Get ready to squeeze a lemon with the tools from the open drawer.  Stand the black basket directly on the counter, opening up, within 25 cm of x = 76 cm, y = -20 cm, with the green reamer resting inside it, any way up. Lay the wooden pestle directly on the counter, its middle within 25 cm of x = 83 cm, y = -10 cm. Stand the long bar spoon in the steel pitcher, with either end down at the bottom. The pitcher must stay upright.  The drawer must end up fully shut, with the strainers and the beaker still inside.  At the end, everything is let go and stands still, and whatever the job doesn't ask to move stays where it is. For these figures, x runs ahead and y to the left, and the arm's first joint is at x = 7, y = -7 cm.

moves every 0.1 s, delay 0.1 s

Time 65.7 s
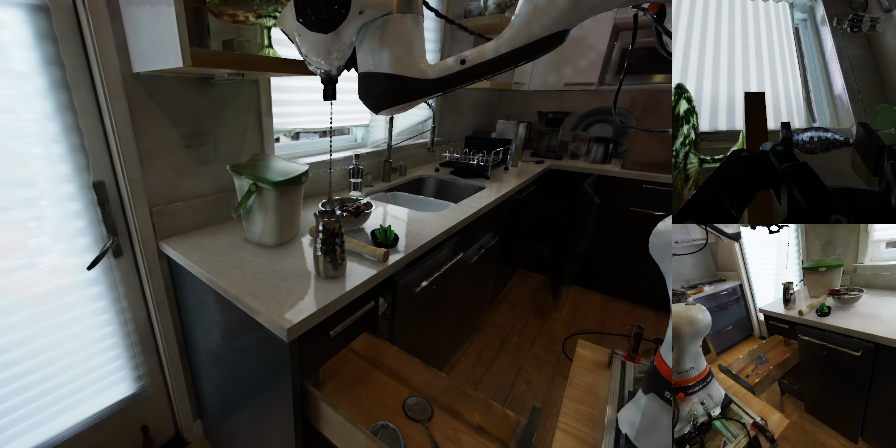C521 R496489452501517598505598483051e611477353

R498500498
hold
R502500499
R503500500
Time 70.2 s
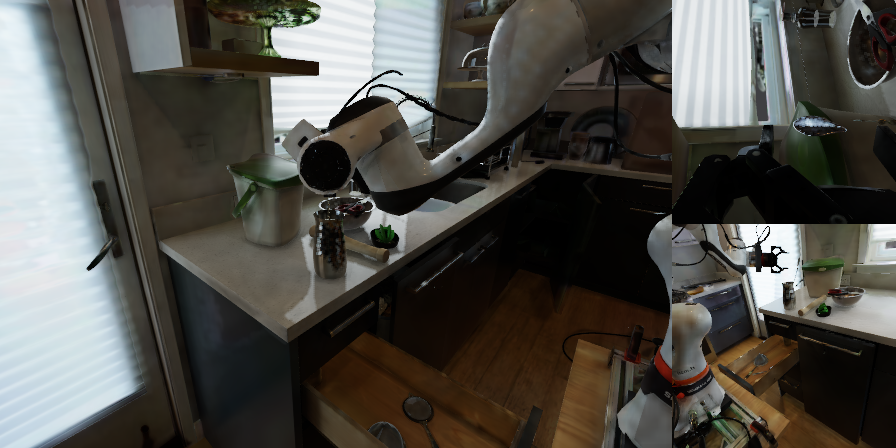C521 R497537448500517598505598483076e603480352

R498497504
R498497503
R499498501
hold
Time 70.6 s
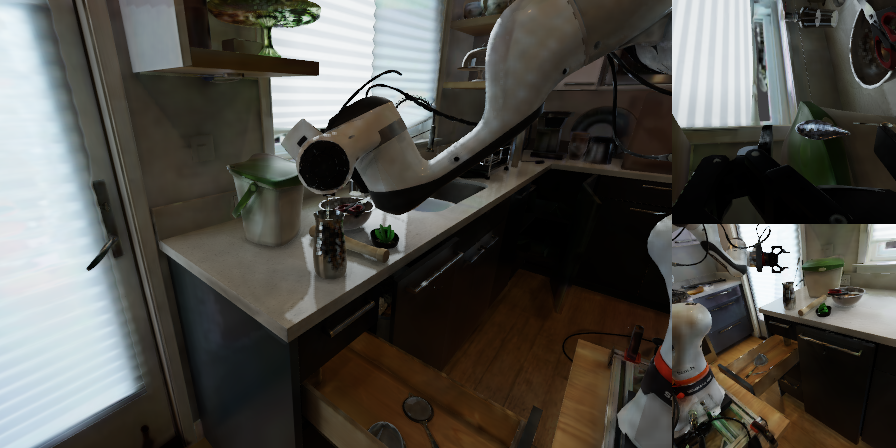C521 R496536449500517599504598483076e603481352

hold
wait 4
R500498486
R500495472
R503495447498501500500
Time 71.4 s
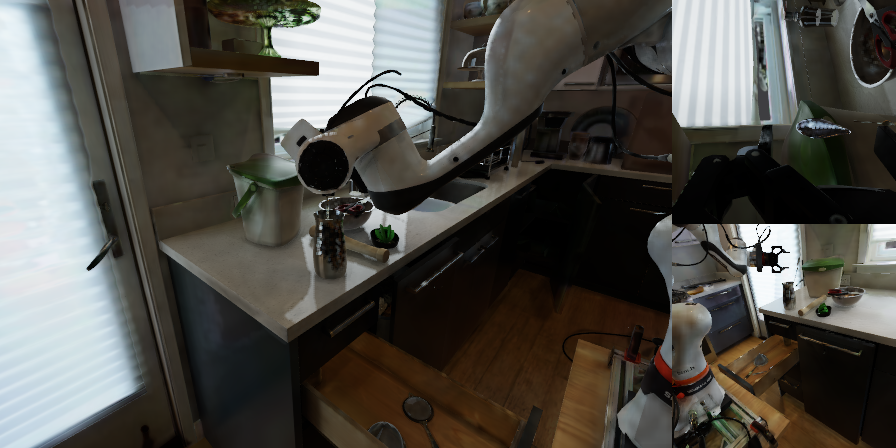C521 R495537447499517599505598483076e603481351

R509495428497503500500
R521504415491507502479
R531514410485510503479
R539522413481512504466
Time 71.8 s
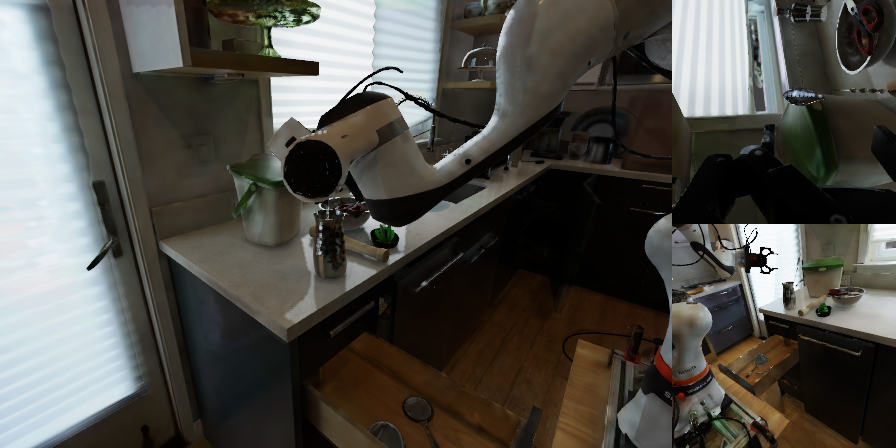C521 R494538425502523597502597477064e604480347

R542525417479513504475
R544528420479514505468
R545530421479514505477
R547534424479514505468
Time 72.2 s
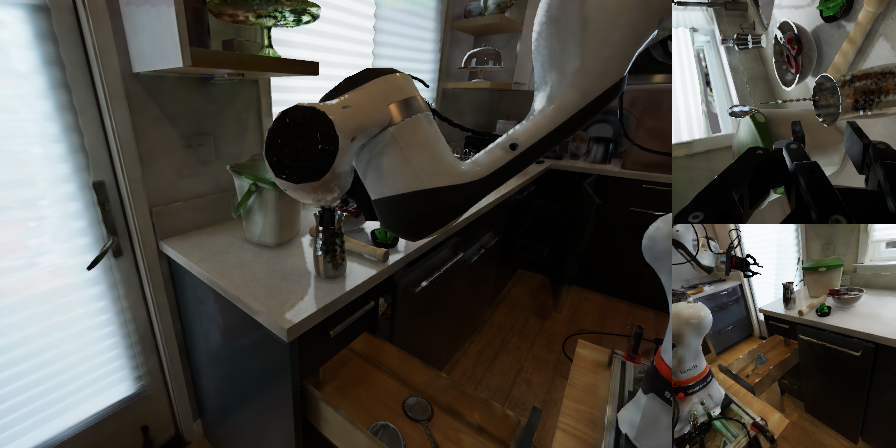C521 R502547400511544589493590456027e608478343

R549537426479514505478
R552541433478515505482
R554544439476516505491
R556547448475517506500
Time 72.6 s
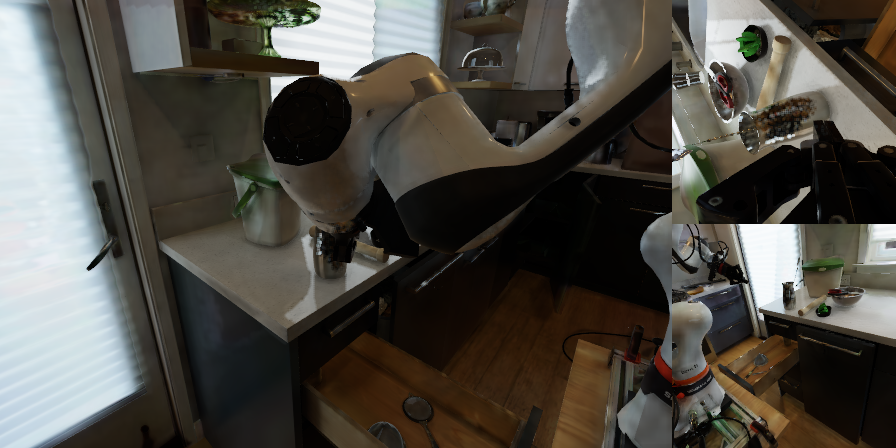C521 R512560379518564575481577439000e612476342

R556550453473517507500
R557555458472517508500
R559558462471517508500
R560560465471518508500
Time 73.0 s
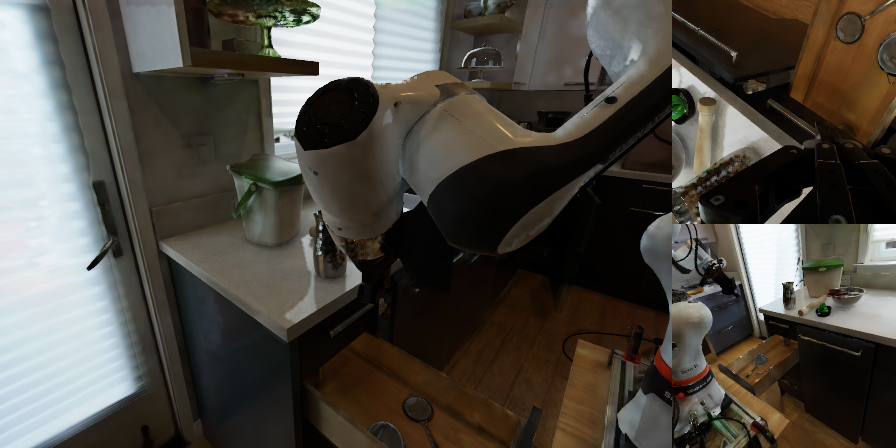C521 R524576365524583551466556425000e617474344

R561561466471518508500
R561561465471518508500
R561561463471518509500
R559561463471518508500
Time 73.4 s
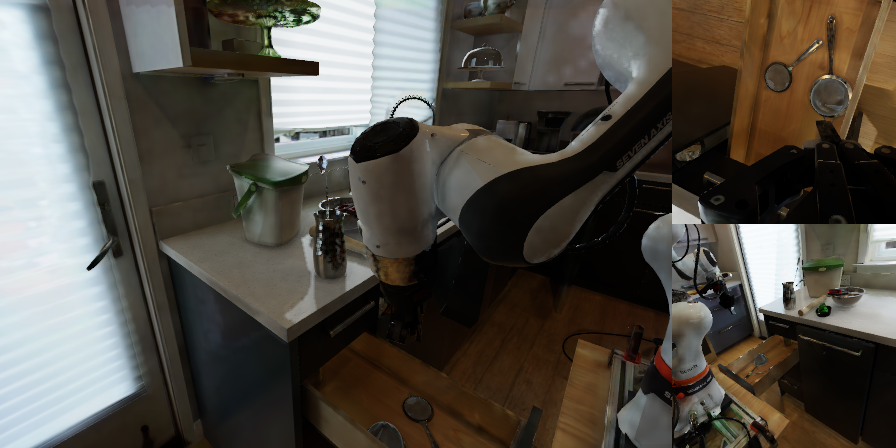C521 R537596356523595521449530419000e624472348

R558562464471517508500
R555565467478512506500
R552568469485508504500
R548571470490505502500
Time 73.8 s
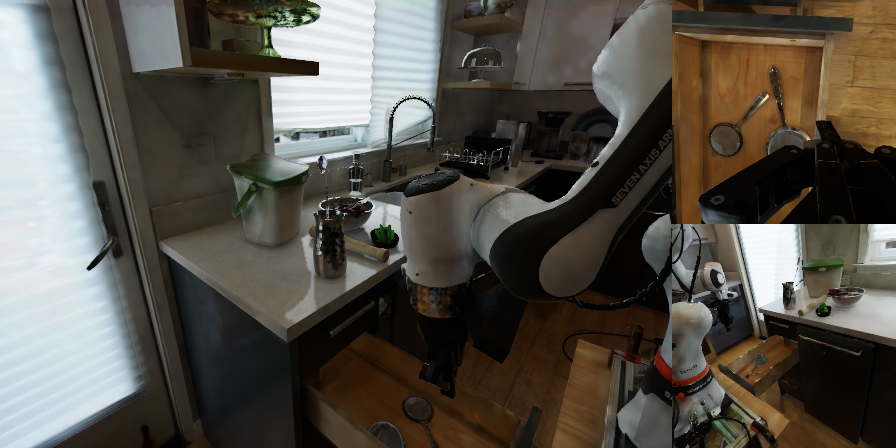C521 R550616348517598495436507423000e625472349

R543575470492503501500
R537571474494502500500
R533566478497502499500
R530555480
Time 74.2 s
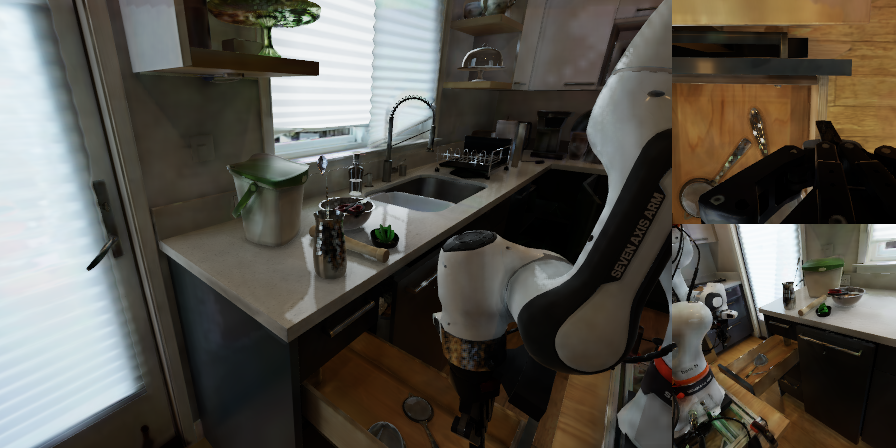C521 R559634340514598487434499425000e617475345

R528545480e458520483
R529536479e467517488
R530530479
R528523483
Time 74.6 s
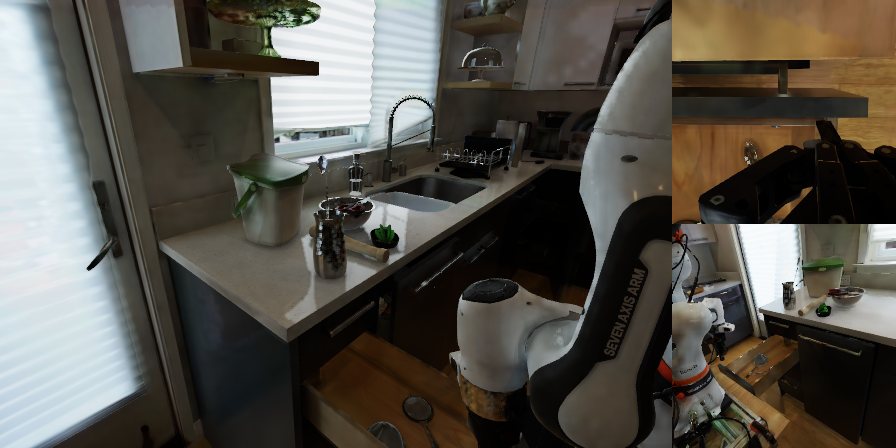C521 R567649332515598487433500425000e603481338

R525518486
R519511493
R513505497
R509501501
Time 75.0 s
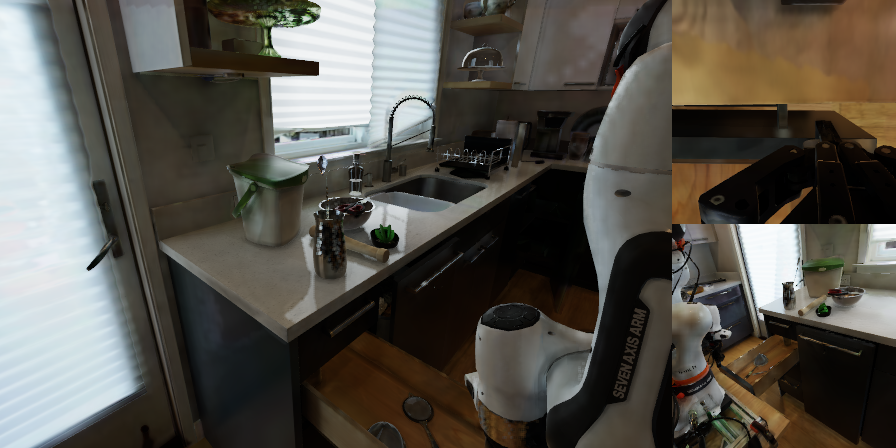C521 R571653329515598487434500425001e598484337

R507499501
R507499501
R507499500
R507499500
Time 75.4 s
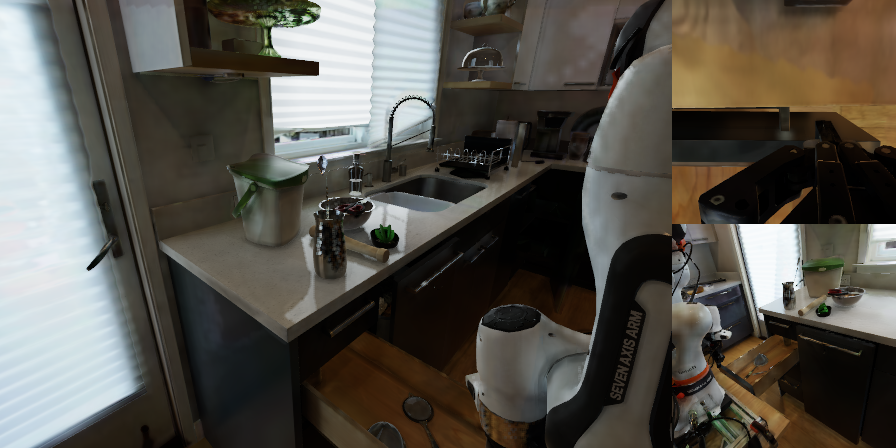C521 R572653329515598487433500425000e598484337

R506499501
R505499501
R502498500
R501498500
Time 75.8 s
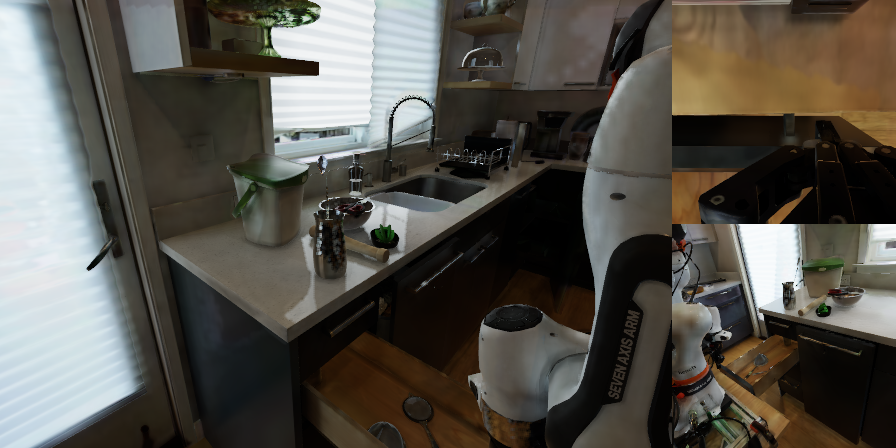C521 R573654329516598486433500426000e598484337

R499498500
R499498500
R499498500
R499498500
R499498500
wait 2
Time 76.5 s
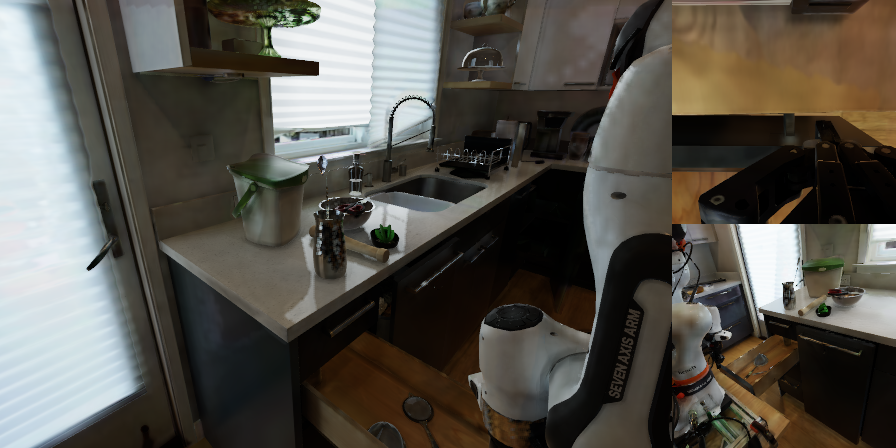C521 R573653329515598486433500426001e598484337

hold
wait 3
R502505498
R503509497
R503515497
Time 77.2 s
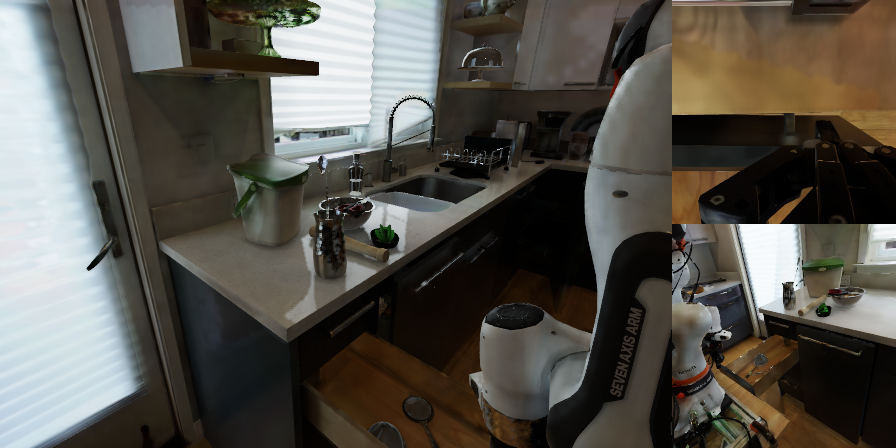C521 R573653329515598486433500426001e598484337

R502522499
R502526500
R500528500
R497524499
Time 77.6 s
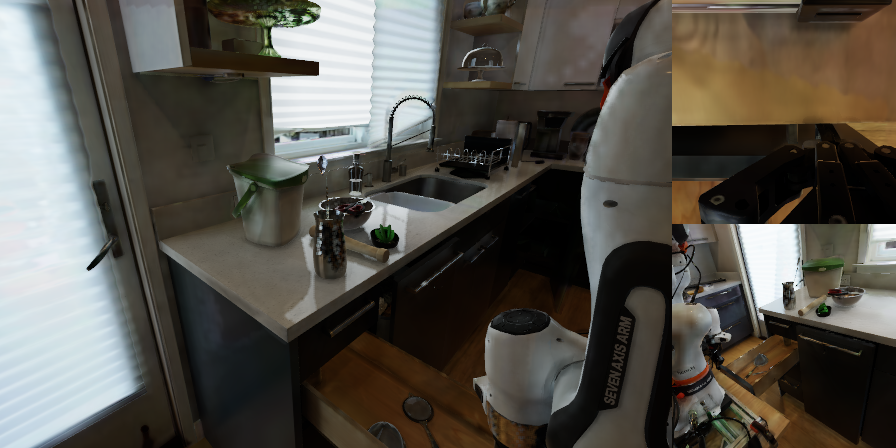C521 R575656329515598487433500425001e595486338

R496519498
R488515505
R481512511501500502500
R472511520503500504500
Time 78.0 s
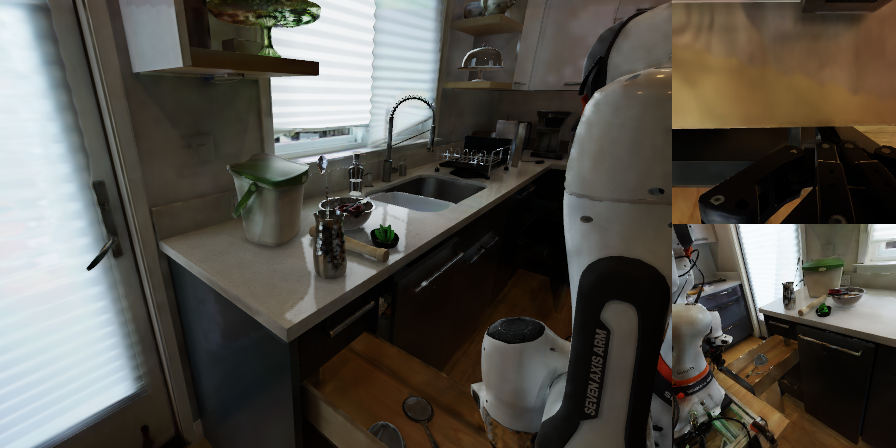C521 R574659329515598486433500426001e591489339

R467512527504500505500
R453512540508500508500
R441513552511500511500e478520501
R432513560514500514500
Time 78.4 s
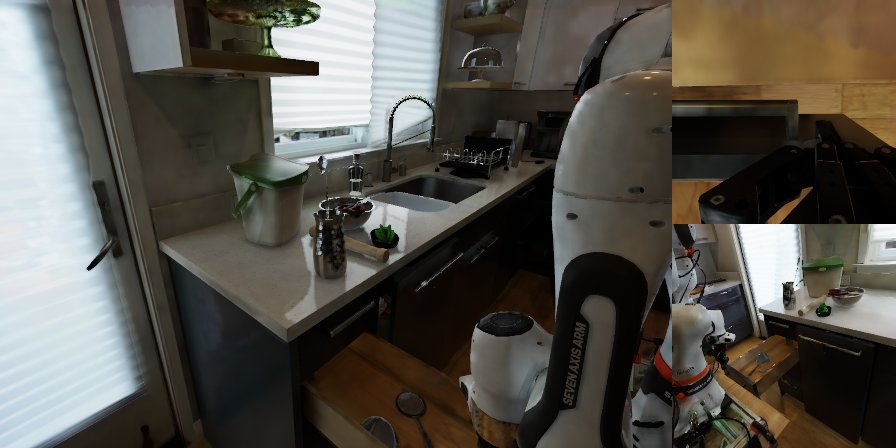C521 R566659336510599490433499426001e589490340

R428514563515499515500
R428514564516499515500
R429513563516499515500
R429513562515499515500
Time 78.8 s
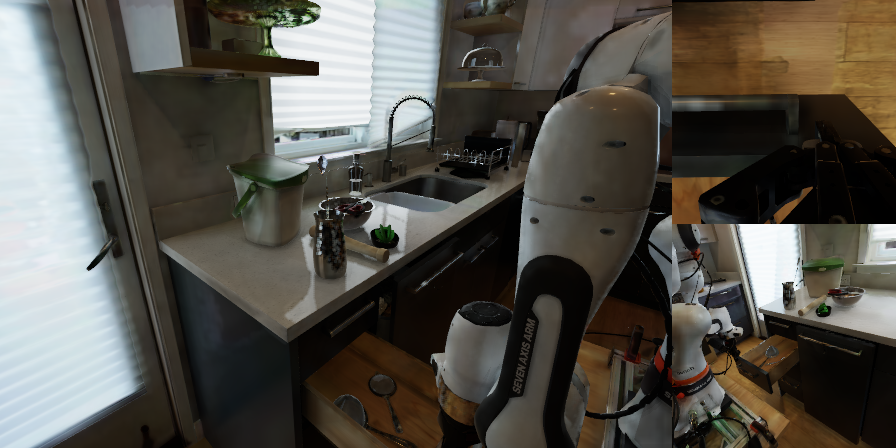C521 R551659350497600502433499426001e585494341

R429513562515499515500
R428513563515499515500
R427513563515499515500
R427513564516499515500
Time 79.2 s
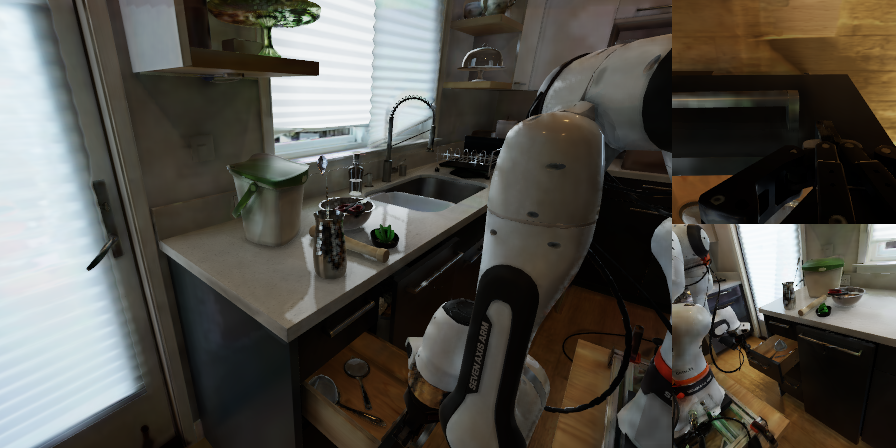C521 R532660368481597516433499426001e578502346

R427513564516499516500
R429513562516499515500
R431513560515499515500
R436512555513499513500
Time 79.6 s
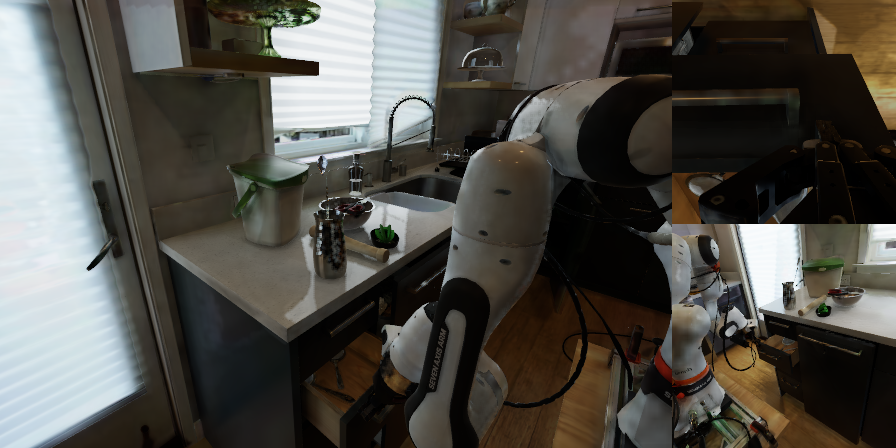C521 R514660383468590529432499426001e572511350

R441512551511498511500
R449512543509498508500
R456511537508498506500e484536499
R463511529506498504500e487531495
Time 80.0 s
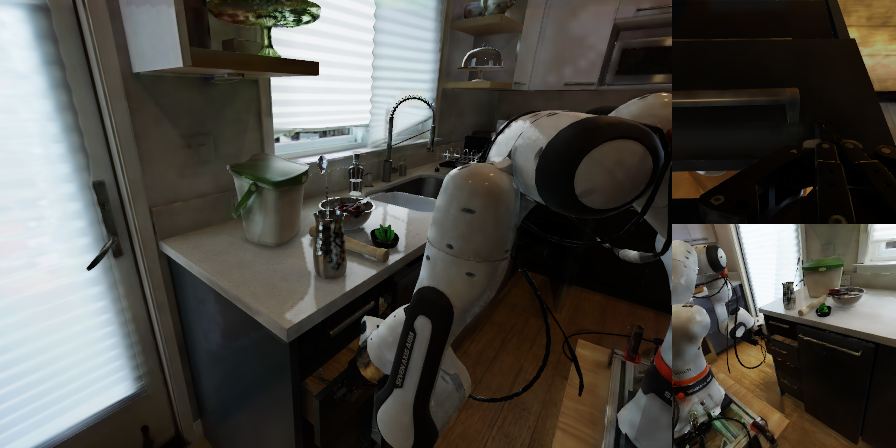C521 R501661396460585535432499426001e568518353

R469511524505498503500
R474511519503499502500
R476512517
R481512512
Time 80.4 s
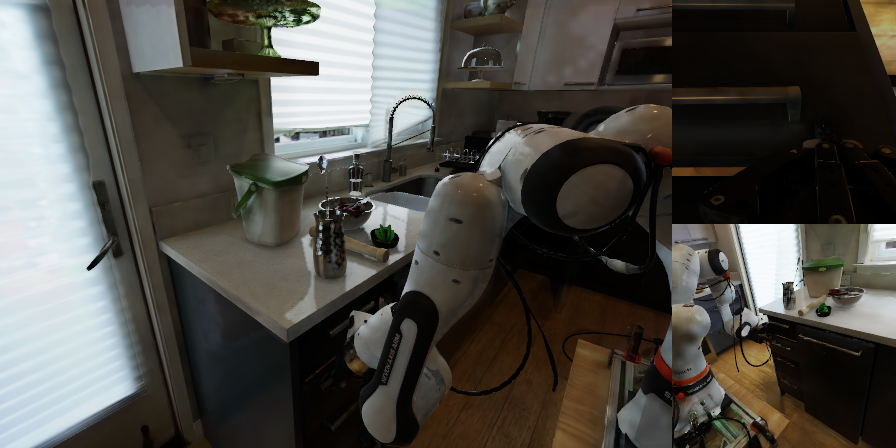C521 R495661401458582538433500426001e567522354

R485512508
R489512505
R492512502
R493511501
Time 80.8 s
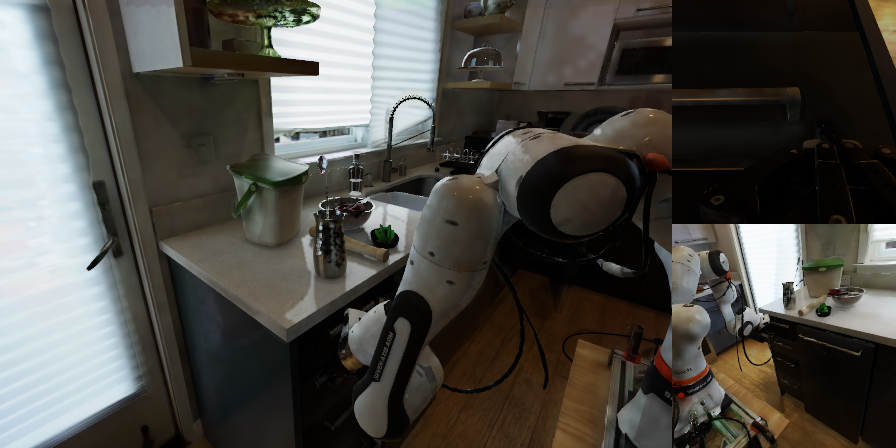C521 R493662403458582538433500426000e566524353

R494508502
R496505503
R496502505
R497499505
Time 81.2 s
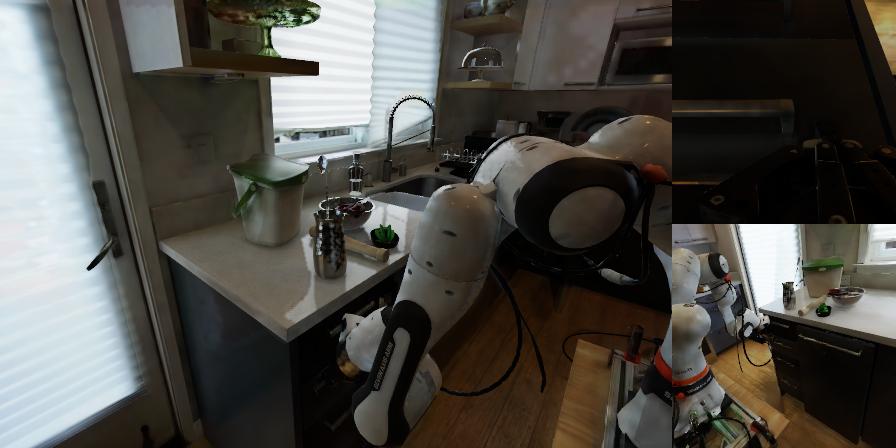C521 R492664402458583538434500425000e565526352

R497498505
R497498505
R497498505
R506494496
R515491488
R529483474498500498536
R543475461496500495536
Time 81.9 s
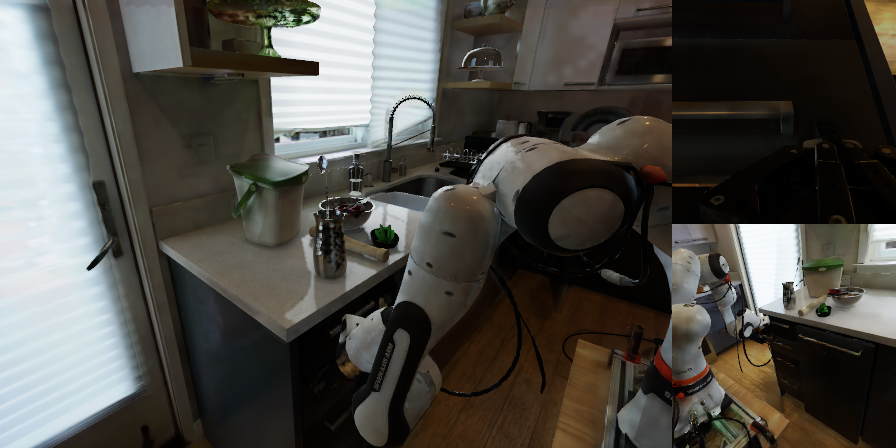C521 R492664402458582538434500425004e566524351

R551469454493500493540
R554465452492501491540
R551467457491501491540e530442481
R547472464492500492540
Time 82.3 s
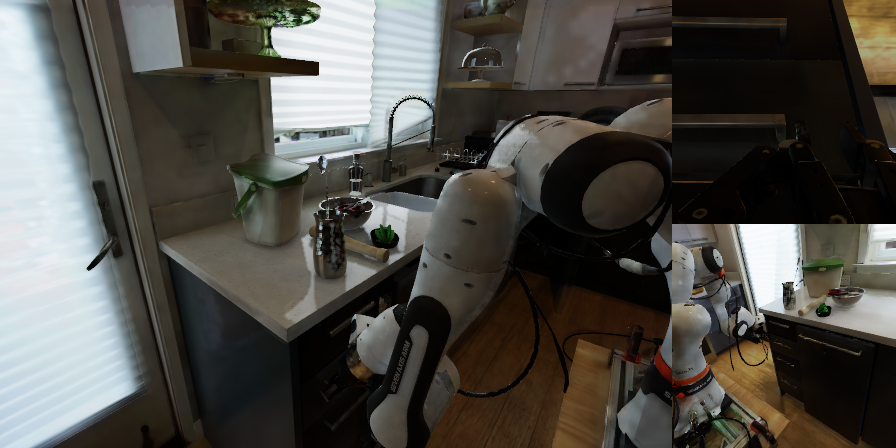C521 R500658392461586534434500425038e569517348

R539479476494500493540
R534486485496501495540
R528491490497501496533
R525494490498501496524
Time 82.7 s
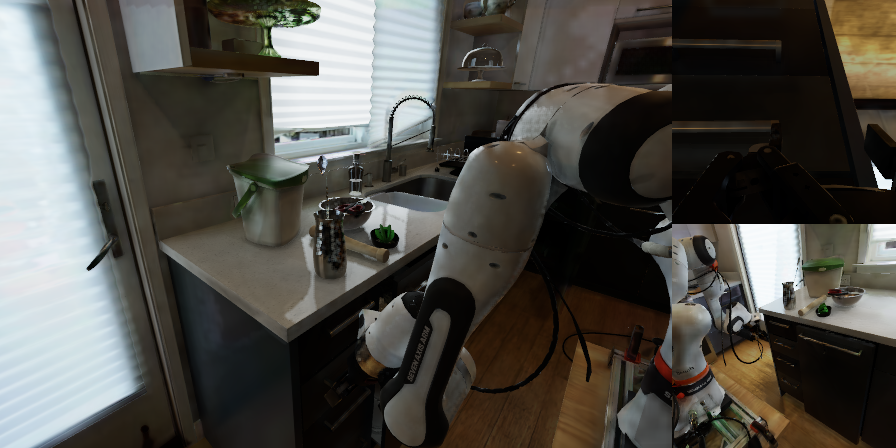C521 R504654389464588532434500425069e572510345

R522495490498501496516
R521494490498501497507
R518494490498500498500
R515495493
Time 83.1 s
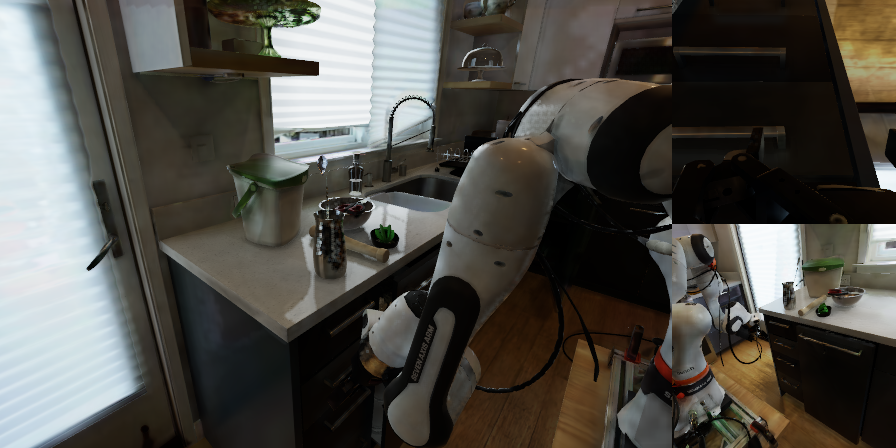C521 R507654388465588531433500426089e573508344

R510497496
R505500498
R500501499
R498502500
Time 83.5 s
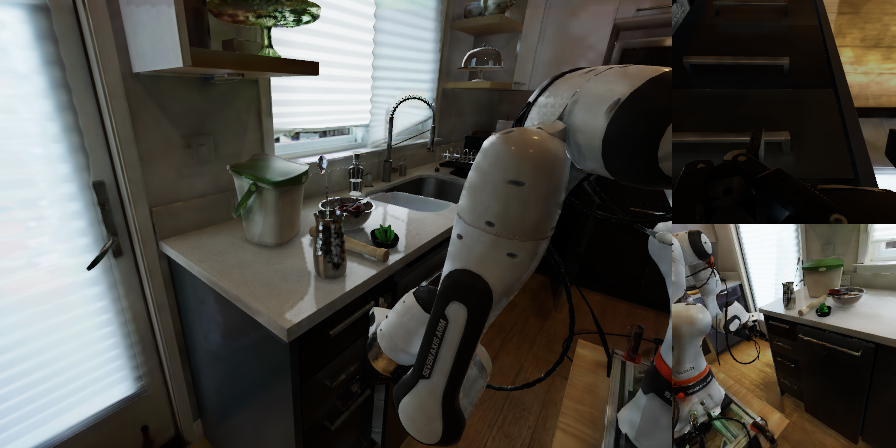C521 R510652386466589530433500426089e575506344

R497503502
R497502503
R497502503
R496501502
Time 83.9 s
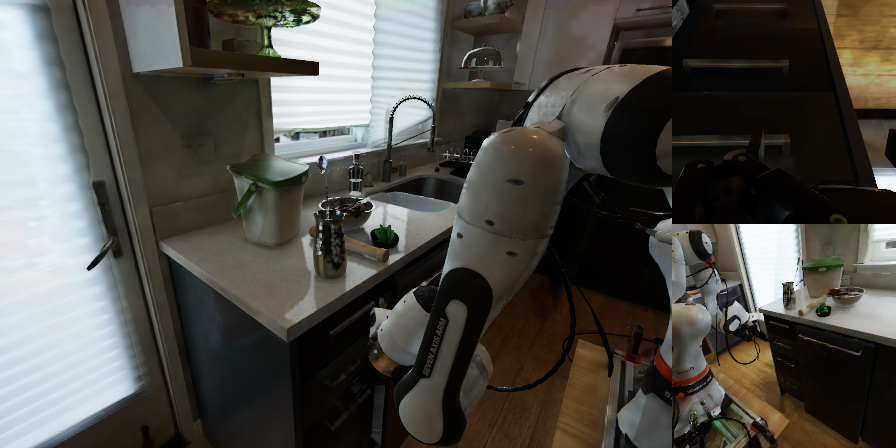C521 R511653386467590530433500426089e575505345

R496501501
R496501500
R498502500
R499502501
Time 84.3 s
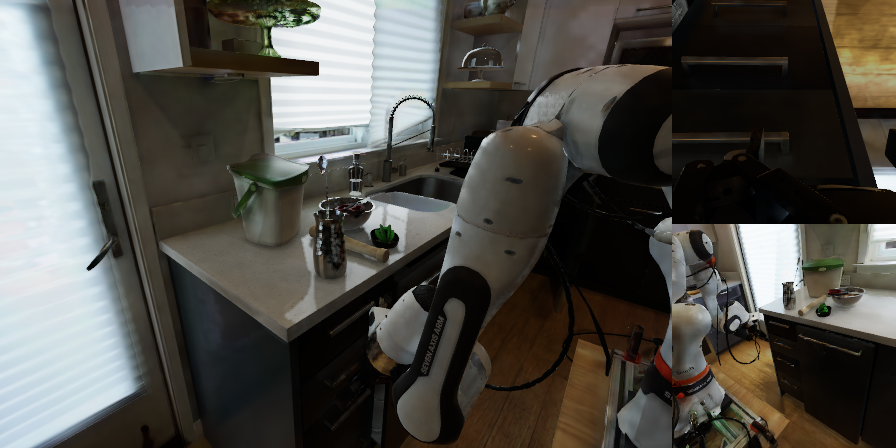C521 R510652386466589530433500425089e575506345

R500503501
R500503501
R500503501
R499502501
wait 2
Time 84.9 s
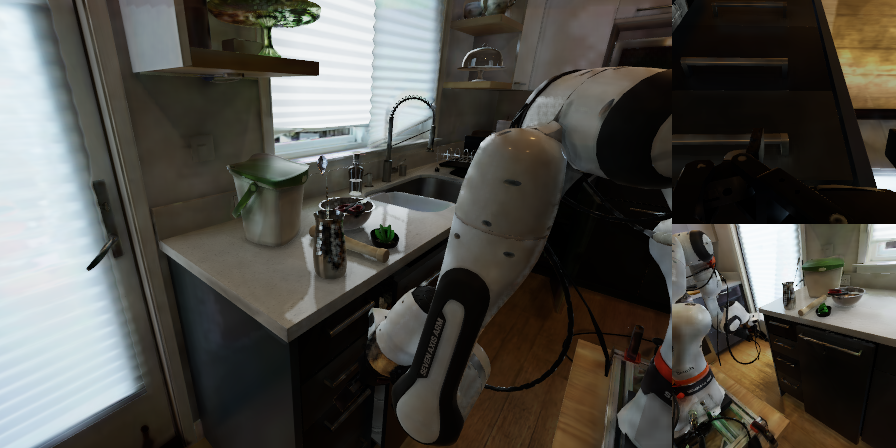C521 R510653386466589530434500425089e575506345

hold
hold
hold
hold
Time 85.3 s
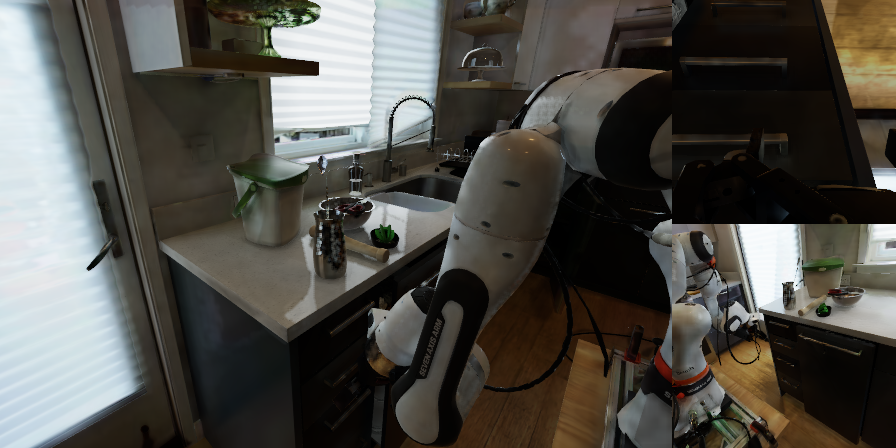C521 R510653386466589530434500425089e575506345

hold
hold
hold
hold
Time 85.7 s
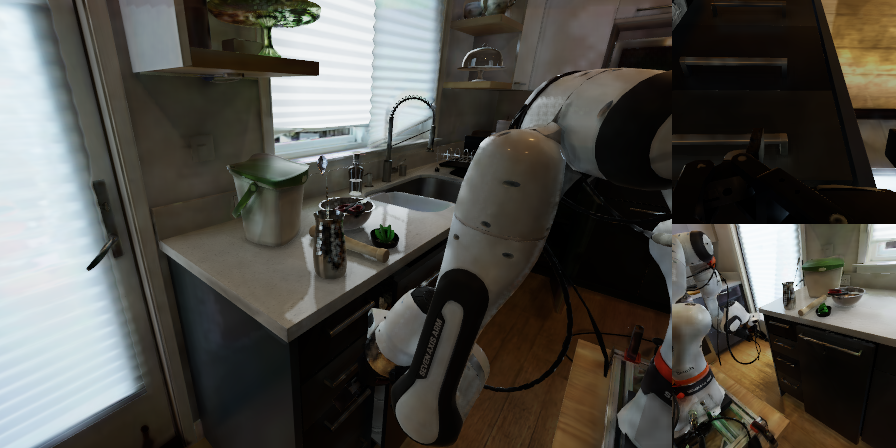C521 R510653386466589530434500425089e575506345

hold
hold
hold
hold
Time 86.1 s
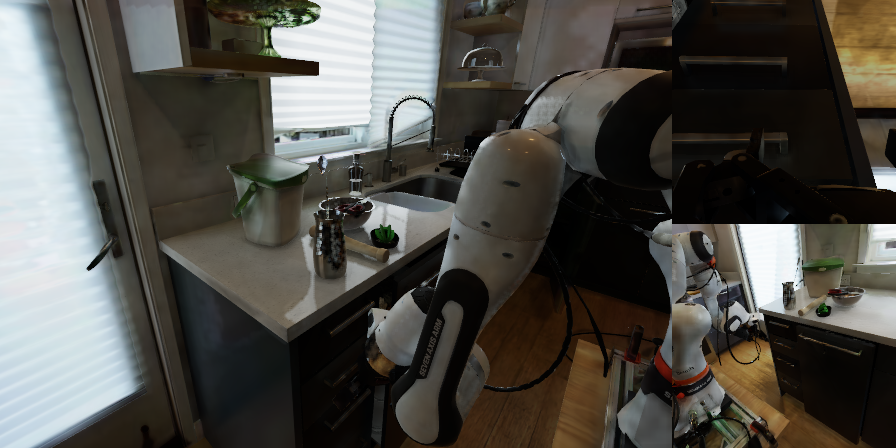C521 R509653386466589530434500425089e575506345

done
